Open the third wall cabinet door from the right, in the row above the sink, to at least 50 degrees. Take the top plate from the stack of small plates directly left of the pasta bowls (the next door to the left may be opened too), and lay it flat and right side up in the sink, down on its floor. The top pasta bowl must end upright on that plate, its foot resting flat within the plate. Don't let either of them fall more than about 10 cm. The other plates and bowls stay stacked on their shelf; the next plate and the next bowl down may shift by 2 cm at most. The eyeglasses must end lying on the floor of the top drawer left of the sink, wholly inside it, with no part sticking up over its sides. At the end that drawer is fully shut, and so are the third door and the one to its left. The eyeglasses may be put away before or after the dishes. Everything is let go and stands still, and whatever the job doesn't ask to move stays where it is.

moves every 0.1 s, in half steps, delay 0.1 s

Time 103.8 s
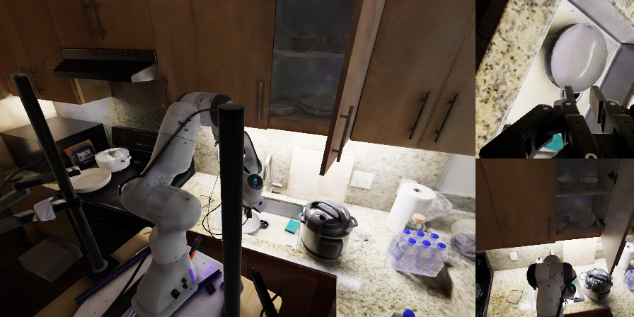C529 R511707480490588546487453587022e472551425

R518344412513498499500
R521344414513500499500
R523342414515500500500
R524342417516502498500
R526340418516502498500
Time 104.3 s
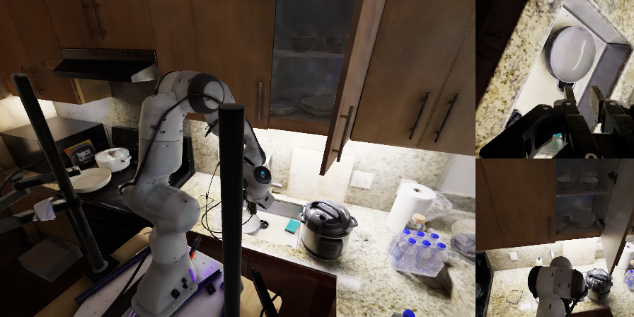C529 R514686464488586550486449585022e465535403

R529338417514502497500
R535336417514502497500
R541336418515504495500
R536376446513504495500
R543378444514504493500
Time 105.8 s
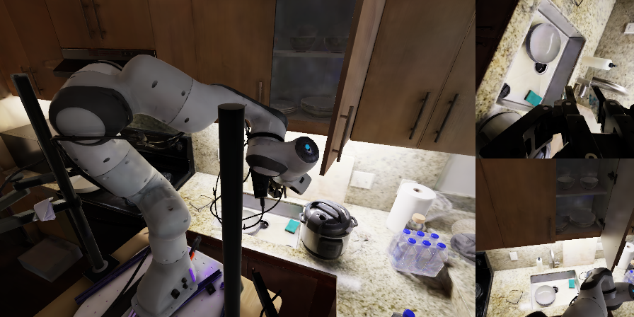C529 R530626426483575564486434574022e434528356

R610404447502500494500
R617406443502498494500
R623406441501496494500
R637392432503494493500
R618414448501494492500
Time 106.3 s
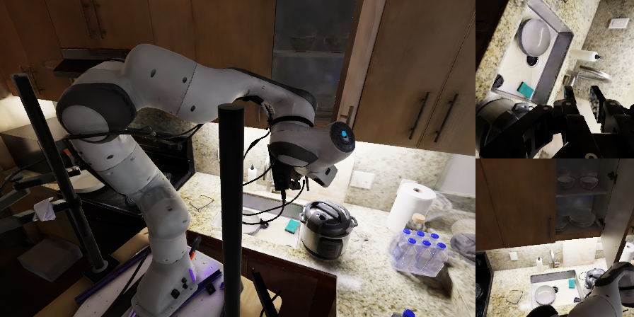C529 R544607415481571568487430570022e441527359

R626414449501494492500
R632408454503492493500
R615424469503494493500
R621436475502496490500
R624446483502496490500
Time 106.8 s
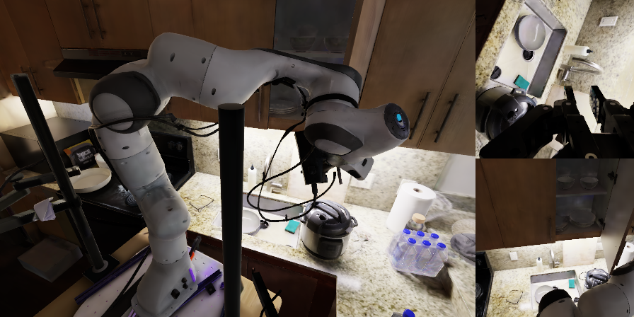C529 R556595406478569569486428568022e452527365

R632446486502494490500
R618456487500494489500
R624468494498494488500
R630474505498496490500
R641476512500496489500
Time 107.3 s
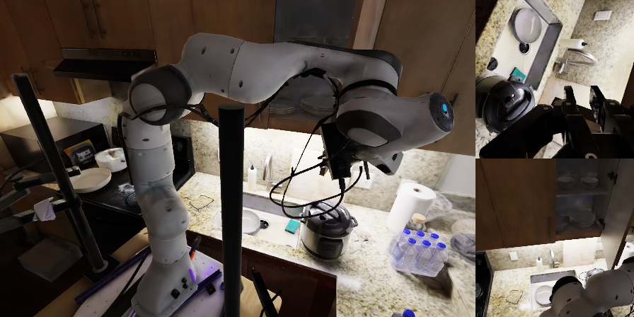C529 R571587403478567571486426566022e468530374

R619484511498494490500
R602492530498494490500
R586496549498492490500
R575494560498494488500
R563492555498494488500
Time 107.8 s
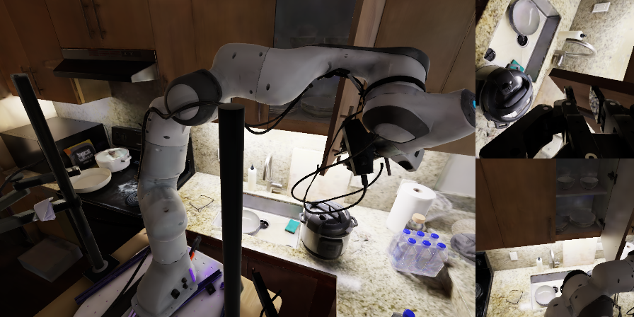C529 R582587406477567571486426566022e481534379

R553490553498496490500
R546490550499498491500
R542488548499498491500
R541490548500500489500
R541490546500500489500
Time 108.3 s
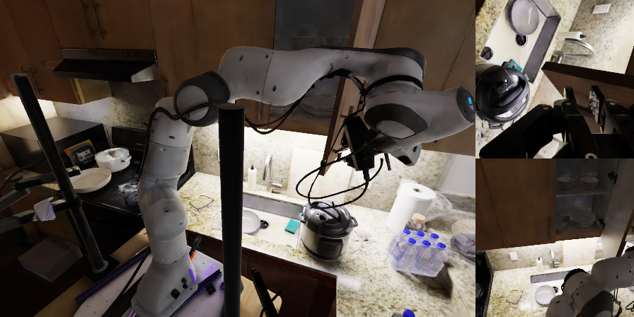C529 R584588413475567570484426566022e483536382

R542492544500502489500
R544492545500502489500
R544492545500502489500
R542492540500502489500
R542492533500502489500
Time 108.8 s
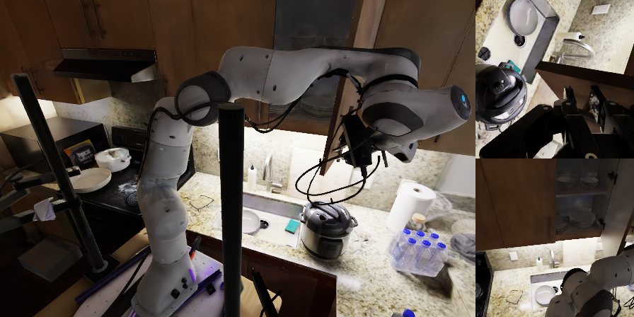C529 R584588416475567569484426566022e483536383

R542492529500502489500
R543492527500502489500
R543492527500502489500
R543492527500502489500
R536494522499502491500
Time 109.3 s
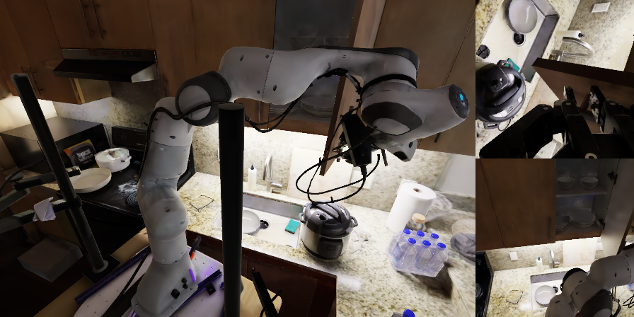C529 R586587418476568570483426566022e483536383

R525496513499500493500
R515498506
R506498501
hold
R498500495
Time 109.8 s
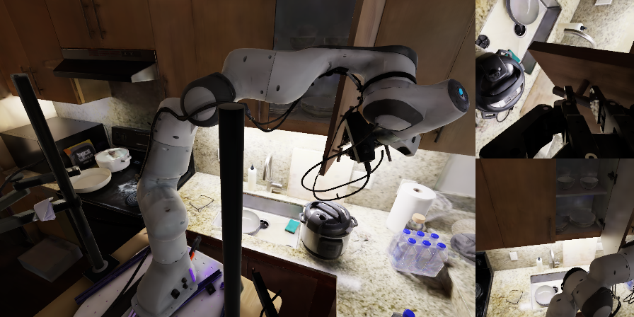C529 R590587420479569569481428566022e485537384

R498500495
R498500495
R498500495
R497500497
R497500497
R496500498
R496500498
R496500500
R496500500
R496500500
R496500500
R496500500
R496500500
R496500500
R480498511
R464496519502502501500
R448494530
R439494535500504500500
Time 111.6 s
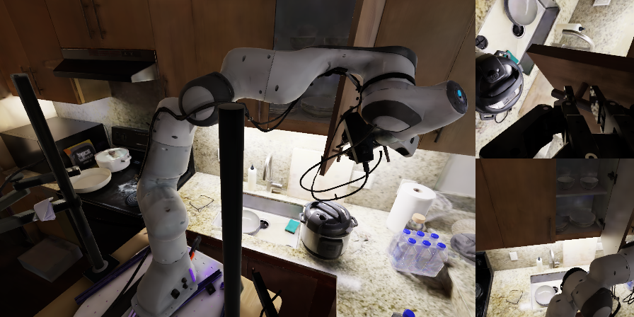C529 R587586422479568571481426565022e482535383

R428496546498510499500
R418496554497514501500
R417496556498512504500
R410496564498512504500
R408496569500514504500
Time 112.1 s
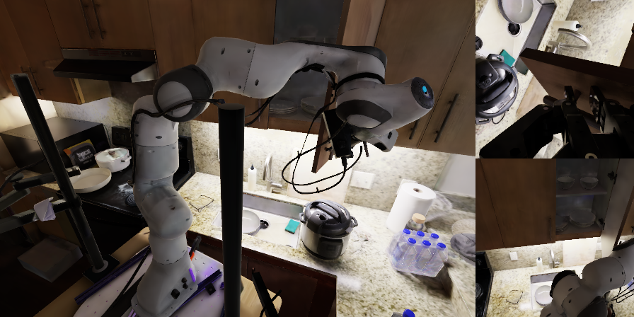C529 R578586429483568571484427566022e469530378

R406496573499516502500
R422496556499512502500
R423496559499512502500
R426496562499512502500
R425498568497516503500
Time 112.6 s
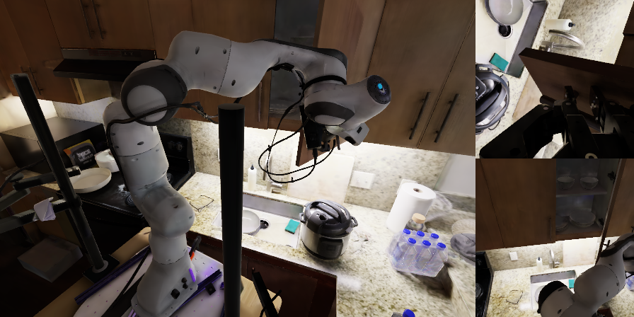C529 R566586440489567573489426567022e455527370

R439498552497512503500
R441498557497512501500
R443498563497514501500
R444498572497516501500
R454498557497514501500
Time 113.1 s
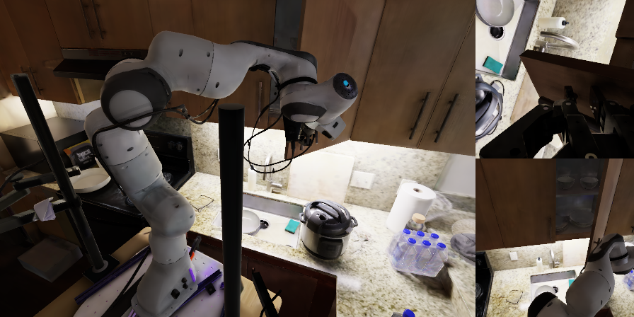C529 R558586451493567574494426567022e447526365

R454498563497514501500
R456498568497514501500
R456496579499516502500
R463496562499514502500
R465496568501514503500
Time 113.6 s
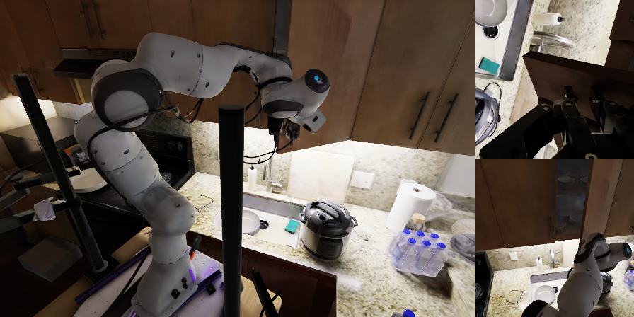C529 R549586465499569573498427569022e442526363

R469494574501516503500
R470494585501518503500
R477494569501514503500
R479494576503514503500
R485494581503516503500
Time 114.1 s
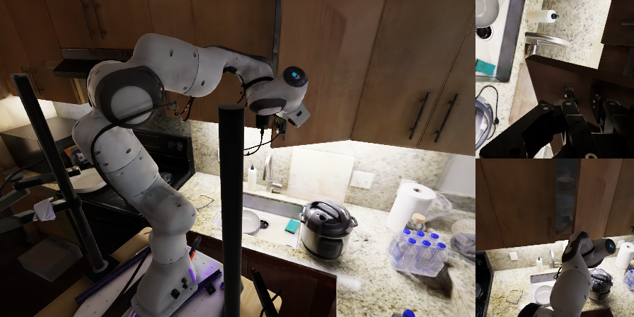C529 R543586477504569572503428569022e441526365

R489494593503518503500
R494496576501514503500
R497496584501514503500
R503494590501516503500
R508490603503518503500
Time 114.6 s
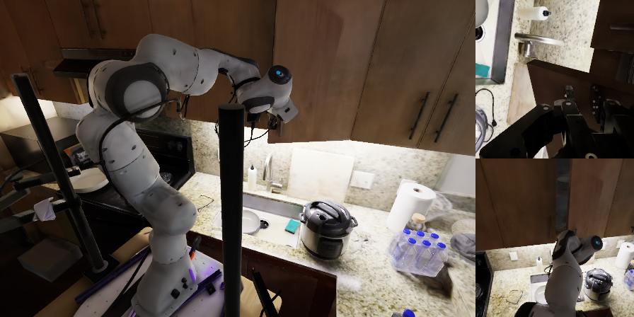C529 R540586488509569572508428568022e442526368

R511490587503514503500
R515490593501514503500
R519490599501516503500
R522490607501516503500
R524492617499518502500
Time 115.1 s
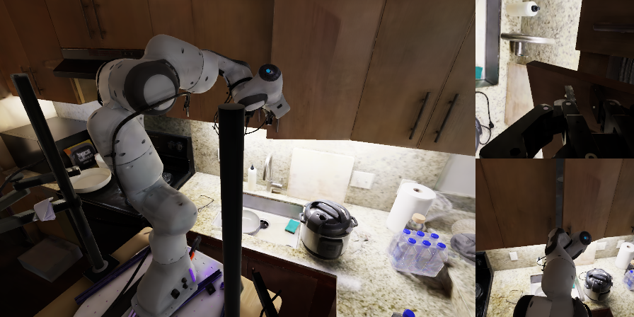C529 R539586504515568571514427567022e446526377

R530494615500516500500
R531494602502514501500
R531494591502512501500
R531494576501512503500
R528492566501510503500
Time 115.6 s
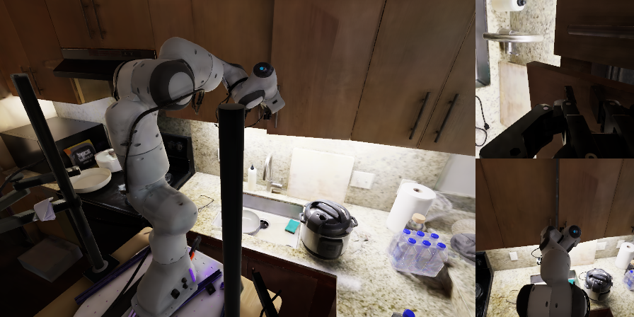C529 R541586517520568570519427566022e451527385

R523492558502510501500
R521492548500508500500
R517494542500506500500
R516494539500506500500
R517494537502506501500
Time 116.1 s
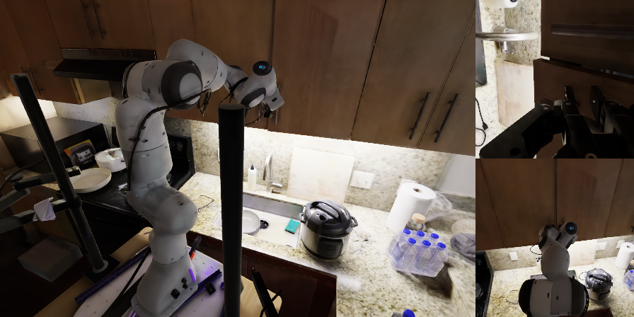C529 R543586524522569569521427565022e454528390

R519494538502506501500
R518496540502506501500
R516496535500506500500
R513496530
R511496524
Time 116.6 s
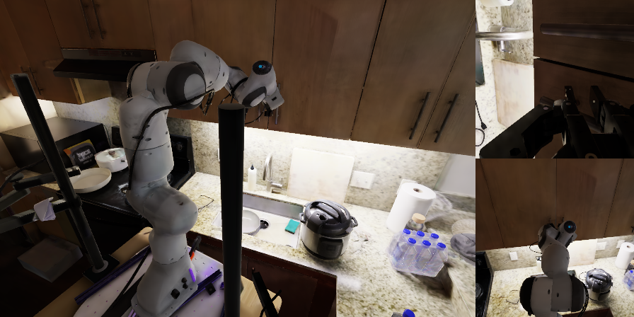C529 R544586527523569569522427565022e456529393

R510496522
R511496520
R508496517
R505498513
R504500506
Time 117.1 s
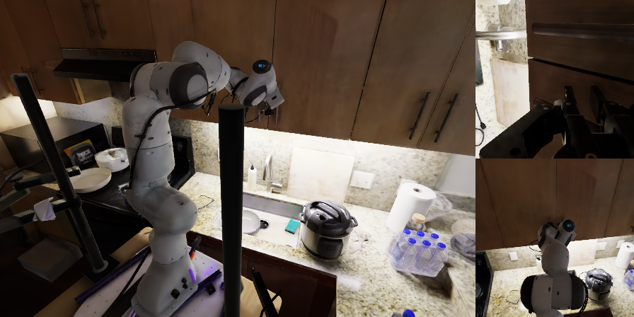C529 R545585529524569569523427564022e457529394

hold
hold
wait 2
R487500470500500500508
R474500443500500500508
R473498441500500500506
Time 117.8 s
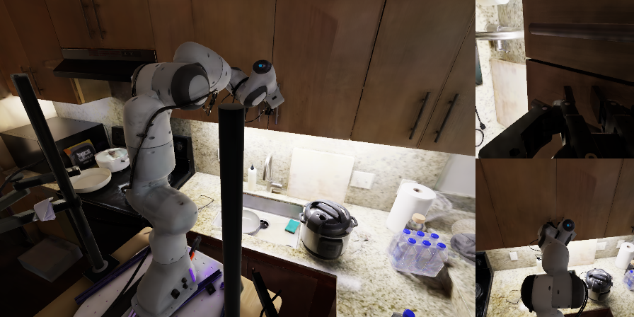C529 R545586529525569568524427564027e457529394

R452508430496494498500
R435520422490488498500
R418534417486482496500
R429530431488484497500
R421538445484480496500
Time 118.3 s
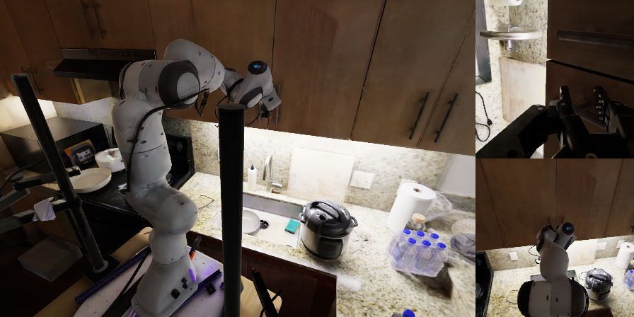C529 R538588521523571567520430568030e452527388

R416548458479474493500
R415554464475472492500
R411558469473470491500
R409560468471470492500
R418554467473472491500
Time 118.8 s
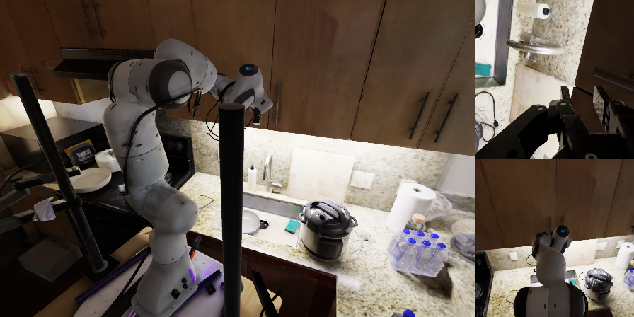C529 R527595519518577561508437578030e448526384

R416556467472470490500
R415558466472468490500
R421554466473470491500
R418554467473470491500
R418556467473468491500
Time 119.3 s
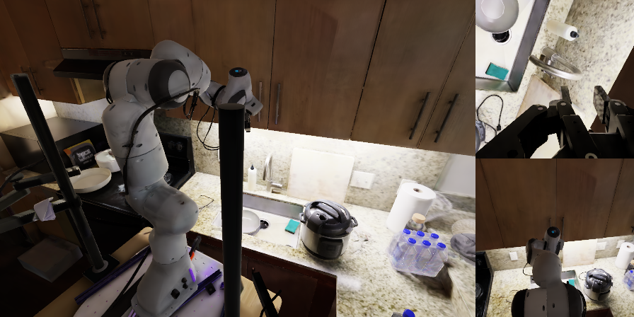C529 R513605518514585550491451586030e447526384

R423554467476470490500
R423556467476466490500
R423560467476464490500
R428558470476466490500
R427560471479464489500
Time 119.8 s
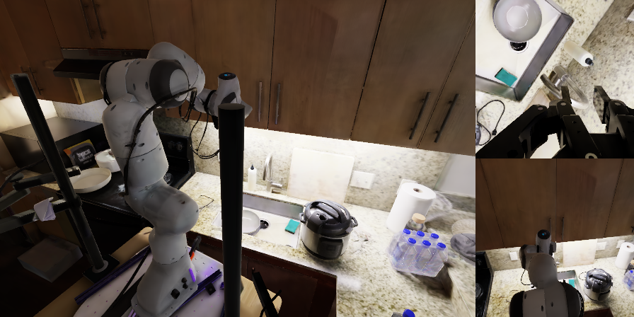C529 R498616517511591539470465589030e445526385

R427566473479462489500
R433562474481464490500
R432566476481464490500
R432568476481462488500
R438562478483464489500
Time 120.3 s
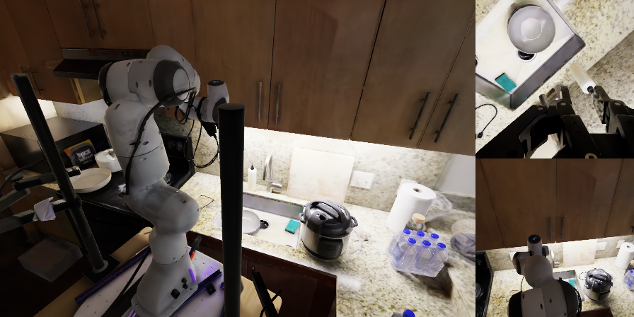C529 R485627516510594531451477584030e445527387

R437564480485462489500
R436566482487458490500
R444560483489462491500
R442564484489460489500
R440568483491458490500
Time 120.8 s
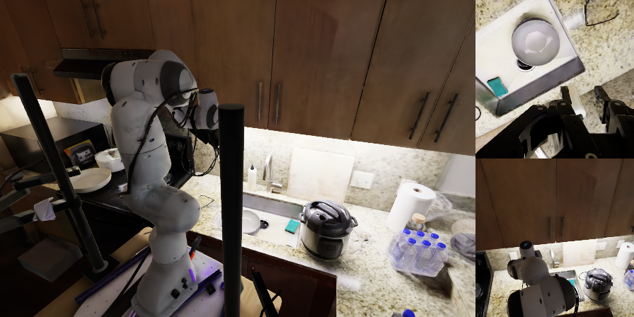C529 R472638515509596526432487573030e446528391

R445562485493462491500
R443564485493460491500
R443566485491456490500
R450558485493460491500
R447562486493460491500
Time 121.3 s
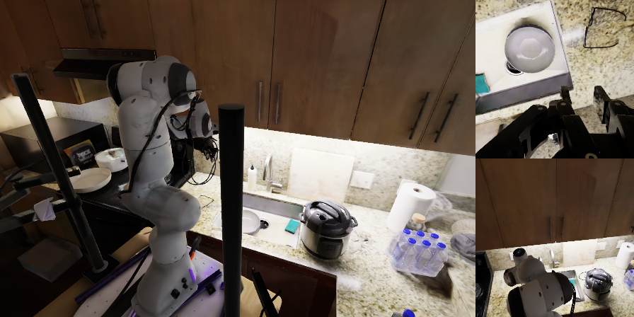C529 R462649515509597524418494557030e447529396

R443566485495456491500
R450558485495462491500
R448562484495460491500
R445564485493456491500
R452558486494462493500
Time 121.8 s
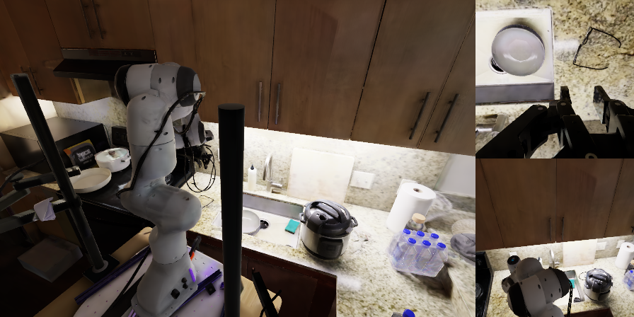C529 R451660514509597523407500537030e448531403

R447562486494460493500
R445564487495456491500
R452556490494460493500
R449560492495460491500
R450562494495460491500
